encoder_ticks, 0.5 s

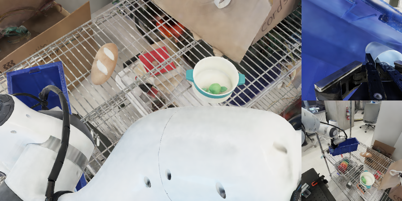R joints 27 60 5 -70 -3 123 -66, 616 377 59, -12 -1 -99, -98 -12 12, 5. Camera 337 332 855, 38 -28 -88, -60 -80 0
2354,2728,2109,1249,2016,3447,1301,5

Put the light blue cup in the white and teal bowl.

2351,2717,2109,1232,2017,3452,1304,0
